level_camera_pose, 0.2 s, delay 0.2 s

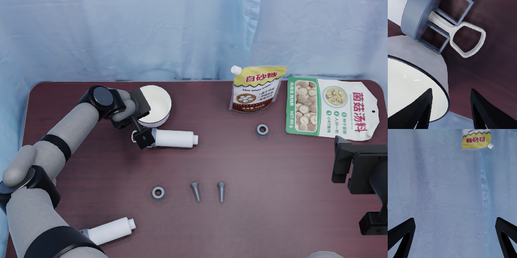R 272 660 255, -1 62 79, -100 0 -1, 89. L -167 1100 504, -2 98 22, -87 9 -49, 41. Camera 1166, 0 92 39, 100 0 0
R568665314499562579400500499089 L458775376498598522413509451041

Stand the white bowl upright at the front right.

L459777377499598522413510452023
